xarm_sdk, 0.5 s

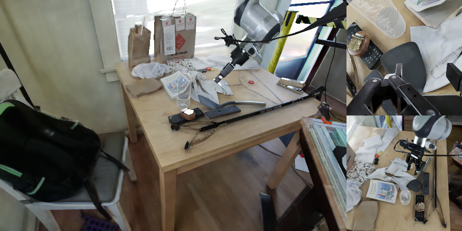R 380 477 120, -26 57 -78, 94 -3 -34, 65. Camera -466 484 571, 75 18 -63, 25 -97 2
arm.set_servo_cartesian([379.7, 477.4, 119.7, -156.5, -31.5, 75.2])
arm.set_gripper_position(626)

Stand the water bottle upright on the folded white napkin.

arm.set_servo_cartesian([331.2, 505.9, 139.6, -175.2, -35.1, 102.2])
arm.set_gripper_position(780)
